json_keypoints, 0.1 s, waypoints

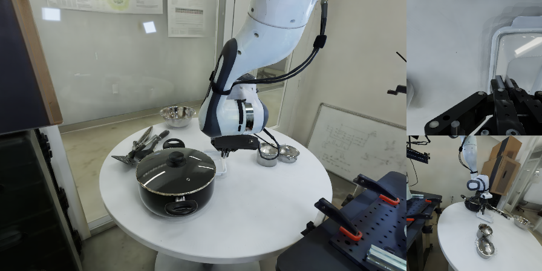R 588 72 65, 28 -13 -95, 56 83 5, 3. Camera 42 555 515, 73 -51 -45, -56 -83 3
{"arm": {"points": [554.3, 87.0, 179.4, 581.7, 62.1, 64.7, 594.5, 81.0, 65.9]}}

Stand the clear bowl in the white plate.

{"arm": {"points": [555.5, 86.6, 176.8, 583.6, 63.1, 62.1, 595.0, 79.7, 63.3]}}
